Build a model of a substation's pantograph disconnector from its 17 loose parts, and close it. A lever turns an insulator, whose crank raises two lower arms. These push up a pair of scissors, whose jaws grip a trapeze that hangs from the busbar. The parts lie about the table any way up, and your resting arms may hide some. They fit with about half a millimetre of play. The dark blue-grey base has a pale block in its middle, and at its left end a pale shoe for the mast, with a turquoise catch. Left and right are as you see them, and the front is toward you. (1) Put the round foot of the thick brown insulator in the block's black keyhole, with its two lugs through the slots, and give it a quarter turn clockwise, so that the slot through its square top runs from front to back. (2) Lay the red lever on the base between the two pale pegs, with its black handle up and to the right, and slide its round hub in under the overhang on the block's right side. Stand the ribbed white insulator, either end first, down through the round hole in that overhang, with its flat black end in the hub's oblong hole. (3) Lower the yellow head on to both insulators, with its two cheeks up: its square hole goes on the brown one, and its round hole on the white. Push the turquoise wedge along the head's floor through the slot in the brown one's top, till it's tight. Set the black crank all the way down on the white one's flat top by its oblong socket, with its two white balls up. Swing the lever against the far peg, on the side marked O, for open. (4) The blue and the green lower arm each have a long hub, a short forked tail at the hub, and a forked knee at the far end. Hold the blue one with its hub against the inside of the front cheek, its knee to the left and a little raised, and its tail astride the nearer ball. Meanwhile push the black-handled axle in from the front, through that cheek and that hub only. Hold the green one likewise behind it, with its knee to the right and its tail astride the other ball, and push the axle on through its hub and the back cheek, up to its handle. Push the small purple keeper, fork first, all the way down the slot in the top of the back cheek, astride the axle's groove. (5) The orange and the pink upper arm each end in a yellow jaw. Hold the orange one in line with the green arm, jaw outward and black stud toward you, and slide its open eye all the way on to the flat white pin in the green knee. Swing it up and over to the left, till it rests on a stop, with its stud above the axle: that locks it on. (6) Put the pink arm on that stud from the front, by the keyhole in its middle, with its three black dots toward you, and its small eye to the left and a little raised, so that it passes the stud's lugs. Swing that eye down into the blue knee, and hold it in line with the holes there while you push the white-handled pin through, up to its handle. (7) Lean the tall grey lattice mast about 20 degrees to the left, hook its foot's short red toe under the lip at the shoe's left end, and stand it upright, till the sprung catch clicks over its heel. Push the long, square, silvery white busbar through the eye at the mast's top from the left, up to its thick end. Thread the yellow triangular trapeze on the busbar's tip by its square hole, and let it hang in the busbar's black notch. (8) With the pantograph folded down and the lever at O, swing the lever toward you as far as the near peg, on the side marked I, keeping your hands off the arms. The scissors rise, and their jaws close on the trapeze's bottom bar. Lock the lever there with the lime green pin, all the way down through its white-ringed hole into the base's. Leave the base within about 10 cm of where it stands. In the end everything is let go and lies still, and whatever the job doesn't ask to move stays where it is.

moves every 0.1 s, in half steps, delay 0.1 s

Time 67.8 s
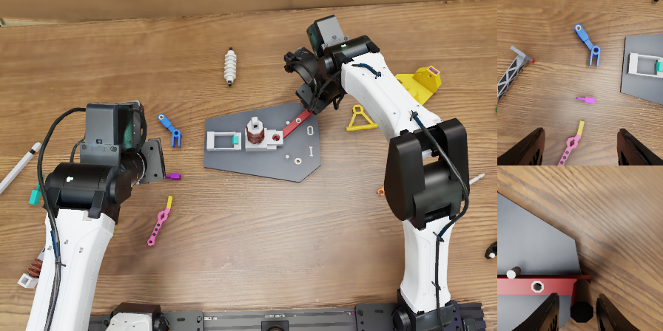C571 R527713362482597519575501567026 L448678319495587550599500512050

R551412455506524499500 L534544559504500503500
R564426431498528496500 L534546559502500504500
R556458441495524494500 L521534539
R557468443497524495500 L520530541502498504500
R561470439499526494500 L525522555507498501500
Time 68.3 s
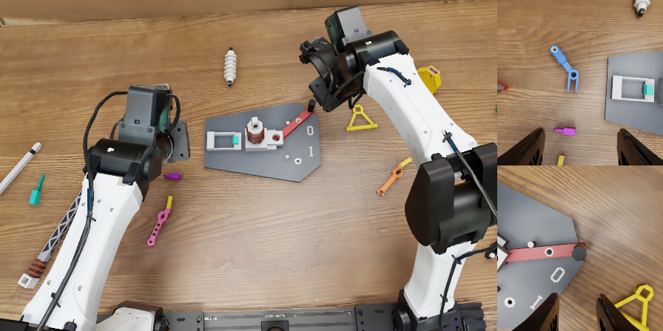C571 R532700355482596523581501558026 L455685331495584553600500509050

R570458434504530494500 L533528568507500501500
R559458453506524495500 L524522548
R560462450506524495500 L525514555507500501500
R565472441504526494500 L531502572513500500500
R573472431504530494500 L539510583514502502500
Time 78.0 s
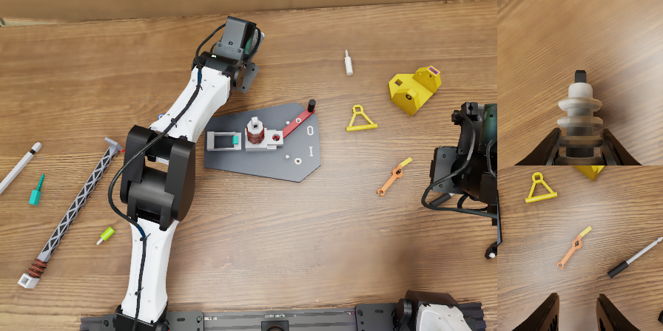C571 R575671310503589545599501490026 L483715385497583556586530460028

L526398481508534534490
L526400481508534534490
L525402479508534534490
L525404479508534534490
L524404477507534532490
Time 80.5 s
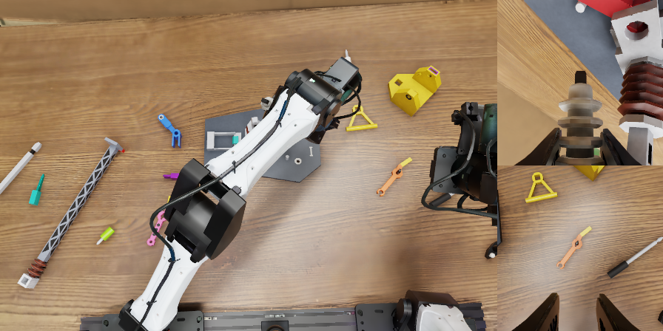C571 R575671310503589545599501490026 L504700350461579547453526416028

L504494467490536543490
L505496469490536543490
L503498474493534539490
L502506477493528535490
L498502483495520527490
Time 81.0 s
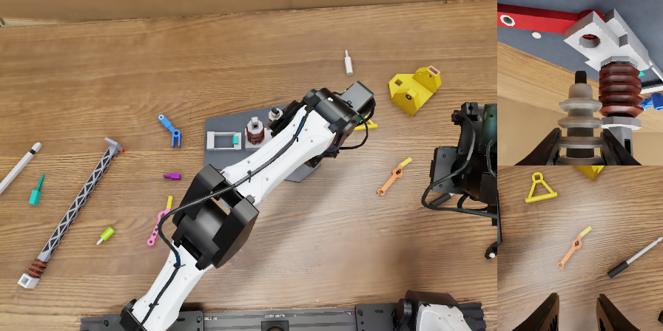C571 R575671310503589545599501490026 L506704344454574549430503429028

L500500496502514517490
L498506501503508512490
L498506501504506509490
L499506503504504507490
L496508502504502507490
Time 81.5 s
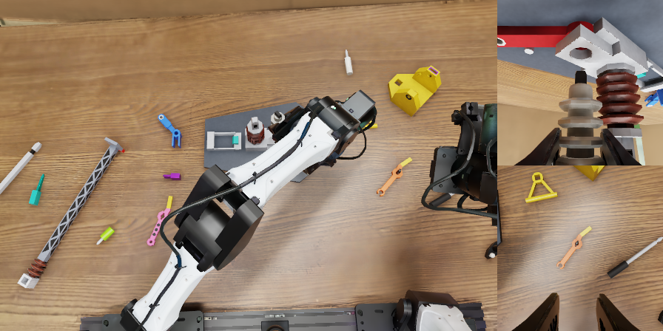C571 R575671310503589545599501490026 L507706344454573551426500432028

L496508502504502507490
L494508501504502507490
L493506499502502508490
L492502497502500508490
L495498498502500508490
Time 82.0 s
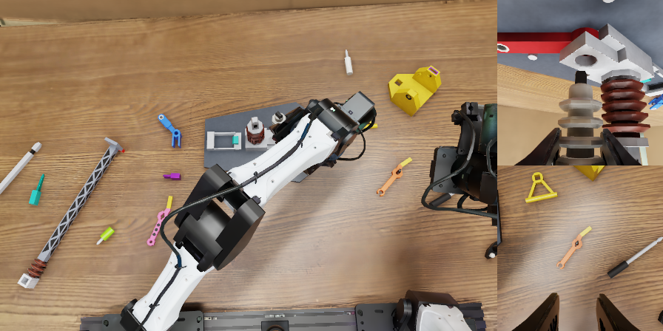C571 R575671310503589545599501490026 L507707344455573552426501433028

L495498498504500507490
L495498498504500507490
L495496498503500505490
L496498497
hold
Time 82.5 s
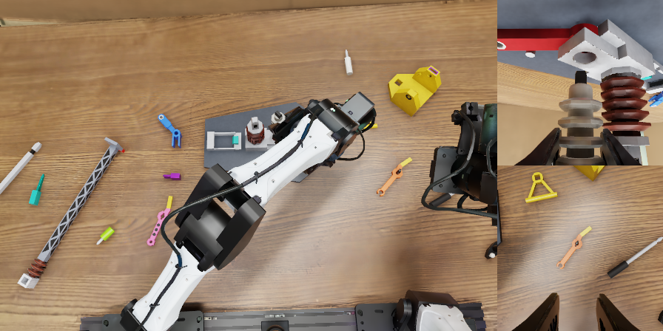C571 R575671310503589545599501490026 L507707345453571553426501433028

hold
hold
hold
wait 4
L501506497502498499490
L502514495503496501490
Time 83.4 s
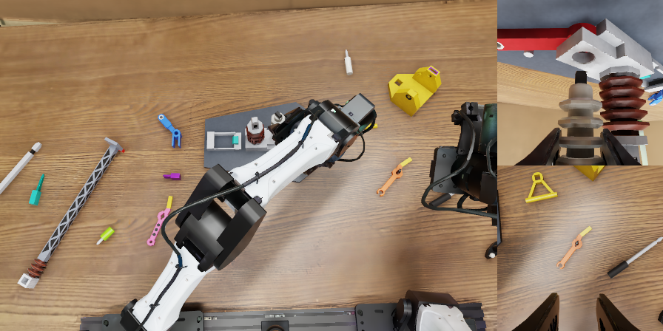C571 R575671309503589545599501490026 L507707344452570553426500433028

L502512495
L501512497
L498512501
L499512503
L500510504
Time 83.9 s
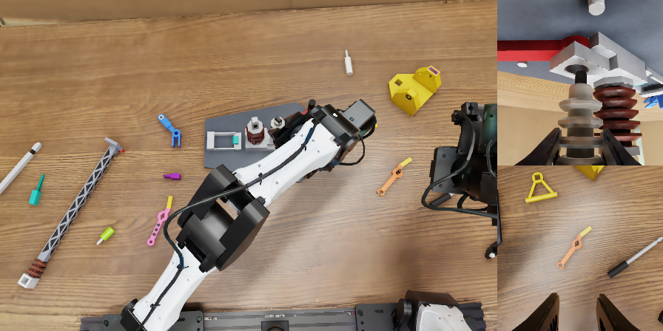C571 R575671309503589545599501490026 L507709343451570552427499432028

L501510506
L503510505
L501514506
L502516508
L501514506
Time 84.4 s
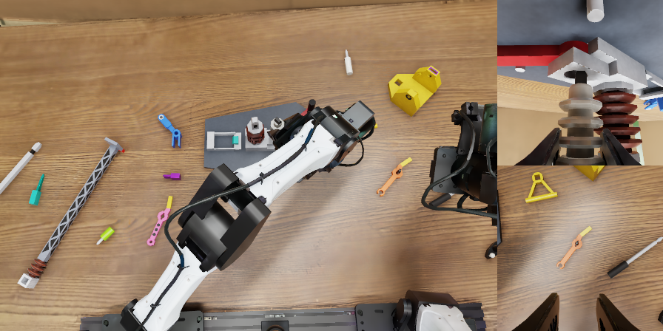C571 R575671309503589545599501490026 L506710343451569553427499432028

L500514504
L499514503
L501514502
L501512502
L501512502
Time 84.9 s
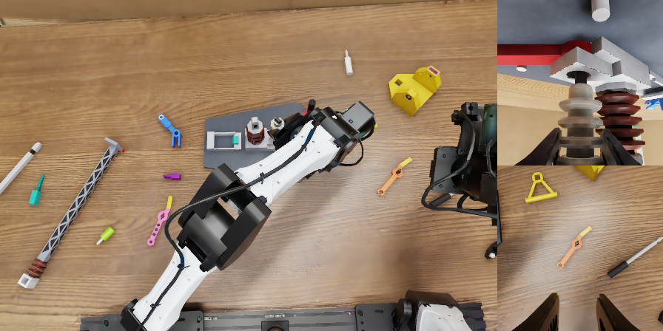C571 R575671309503589545599501490026 L506710344451569553427500432028

L501510502
L500508500
L500506500
L500504500
hold
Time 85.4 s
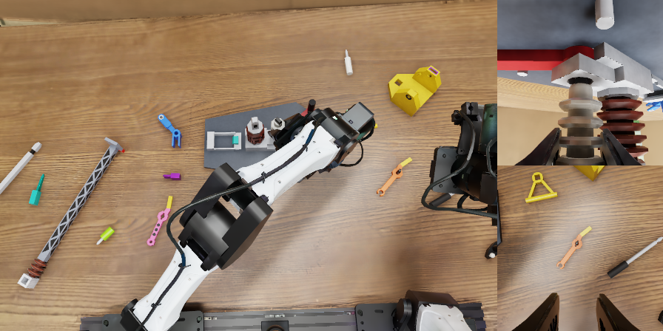C571 R575671309503589545599501490026 L507712344451569553427500432028

hold
L503502496
hold
L497508499
L494512501498500501490
L494510501
L496510500
L497516499
L501518497
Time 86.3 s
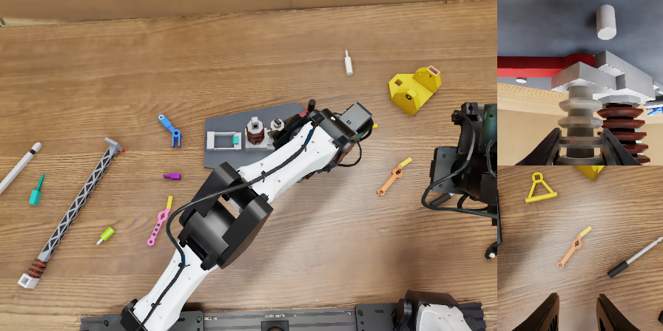C571 R575671309503589545599501490026 L506713344451569553427501432028

L503520496
L501514497
L499506498
L499506498
L499506498
L499506498
L499506498
L499506498
L499506498
L499506498
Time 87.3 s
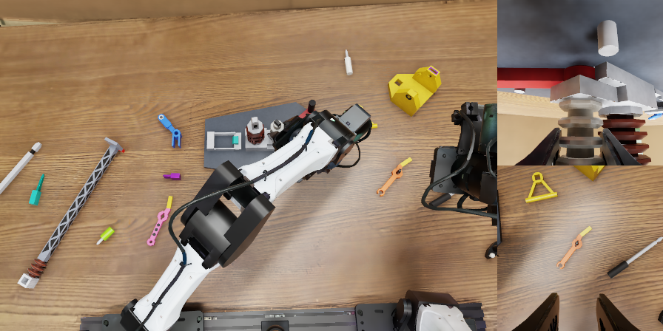C571 R575671309503589545599501490026 L506715344451569553427500432028

L499506498
L497506499
L497506499
L499506498
R497492521496472497513 L510492497505496496514
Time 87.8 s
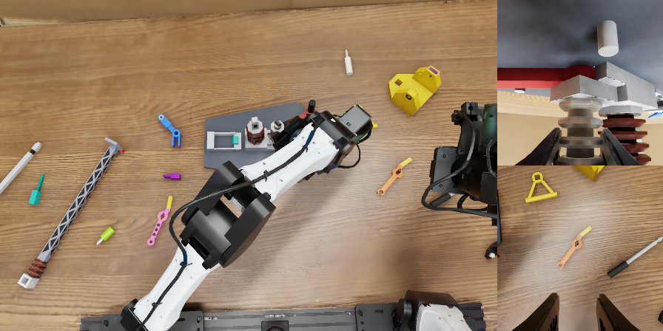C571 R575671309503589545599501490026 L507715344451569553427500432028

R495482540495446494513 L521480497508494489508
R506496590491426491506 L551452482514490478507
R516510628491416491500 L580406472519488471500
R525548664491414491500 L573374493528474457500
R530570684494416492500 L548368521534460447500
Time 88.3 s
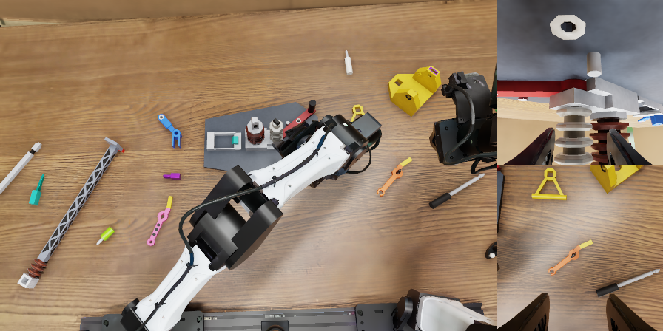C571 R578675325494594534598499520039 L512713339451571550430501429037

R525574668496424493500 L516374532535456449500
R519568649497432495500 L499380534535458454500
R507554615503442496500 L496392529532466460500
R499546589504450498500 L498396523531472463500
R492542566500460500500 L497400521530476465500
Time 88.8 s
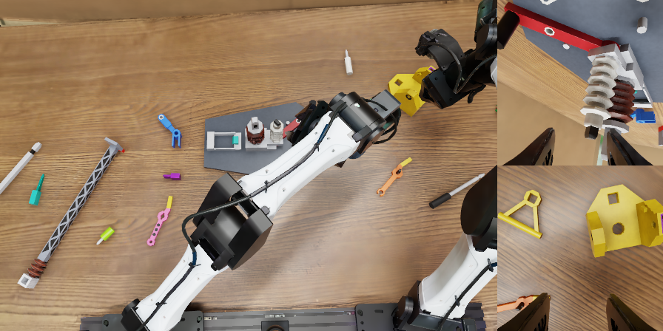C571 R584693355485597521582500557039 L515699341456575549450525417037

R490542561500466500500 L495398522530476465500
R488550535496474502500 L494392521530478465500
R481556511493480504500 L494388521532478464500
R478546506497486504500 L492380520534472461500
R478542509500488504500 L491364522540468454500
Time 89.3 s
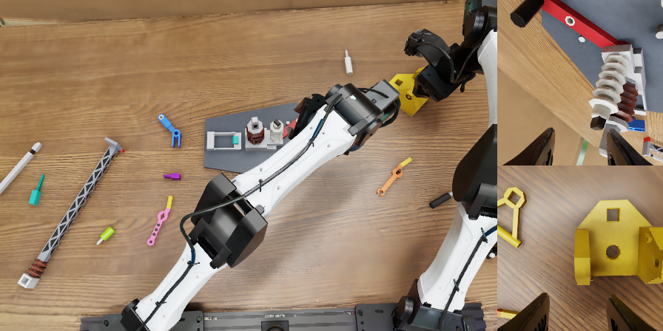C571 R584703363483597516572501569039 L515695342459577549466537413037

R480534505498490505500 L485332529552456439500
R485524505498492505500 L476308532559446429500
R485518505500492504500 L467284532567440418500
R485514505500494504500 L459276529571438414500
R486512503500494504500 L447282519570438415500
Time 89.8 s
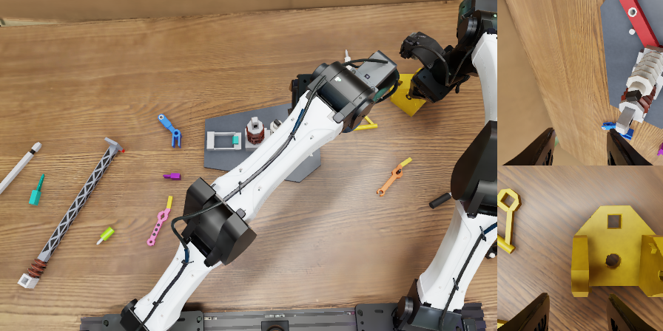C571 R584706364483597516571501570039 L513679347467576556503560420037

R485512501498494505500 L441286516570438415500
R485512501498494505500 L427302507564438417500
R485512501498494505500 L418316500562438418500
R487512500499494503500 L402326486558438418500
R491508500 L392338475553438418500
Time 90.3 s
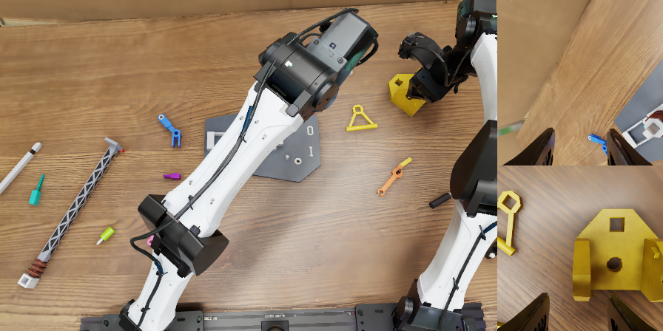C571 R582707364482597515570502571039 L503653352478568570562565457037

R496504500 L377360458547440415500
L364378444541444411500
L331424409526448416500
L308460385513452422500
L311510370498460436500
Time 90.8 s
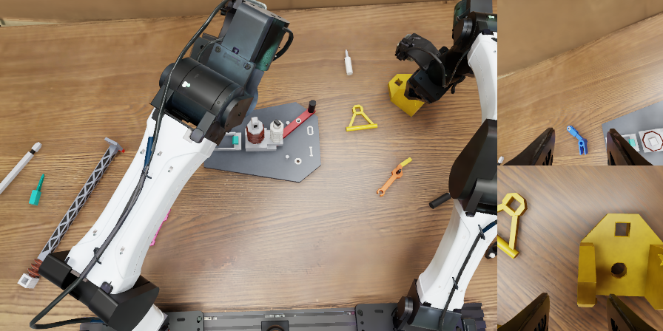C571 R582707364481597515569502572039 L478644344481566572593535492037

L333540368489470450500
L376554383483480461500
L408554398483488470500
L439540416488496479500
L451526428492498484500
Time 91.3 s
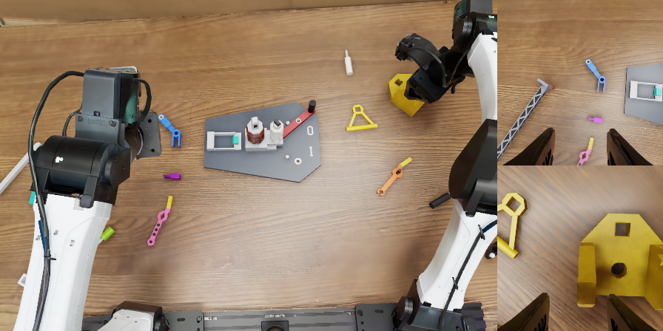C571 R582707364481597515569502572039 L443663319486584552599508514037

L466508441497502490500
L473500449501502493500
L476494456505502496500
L475492459505500497500
L482484462506500499500
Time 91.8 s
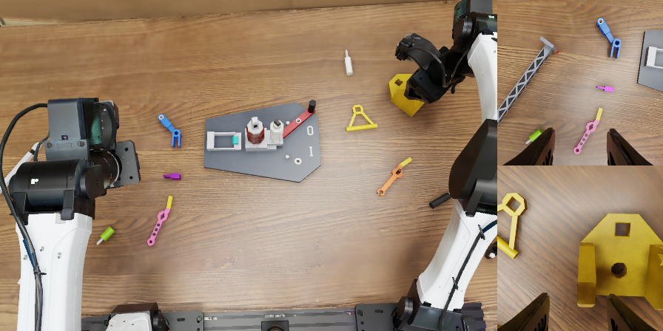C571 R582707364481597515569502572039 L437671311491590543599502517037

L487478469509500500500
L490474471512500501500
L489474472513500503500
L489474472513500503500
L489474472511500504500
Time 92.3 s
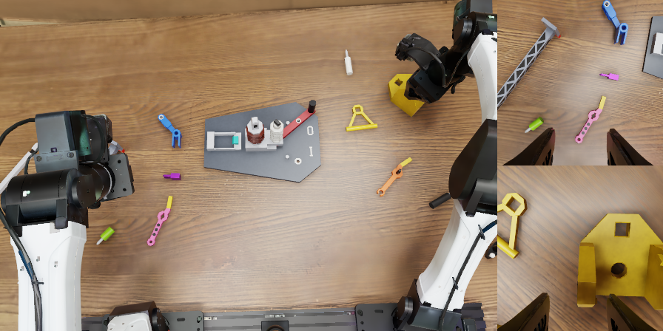C571 R582707364481597515569502572039 L435674306493591540598499519037

R506486504504502498500 L489478477511498504500
R513470509506504499500 L486480480509498505500
R512470507506504499500 L488476486510498506500
R511472508508504498500 L490470489512500507500
R508474507506502499500 L493470490512500507500
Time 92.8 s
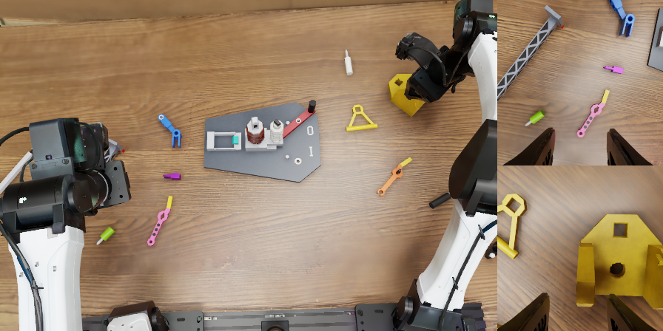C571 R582707364481597515569502572039 L434676304494592538598498520037

R508476507506502499500 L493468490512500507500
R508476507506502499500 L492466493514500506500
R508476507506502499500 L492466493514500506500
R508476507506502499500 L495470494512500505500
R507478505 L496480497507502505500
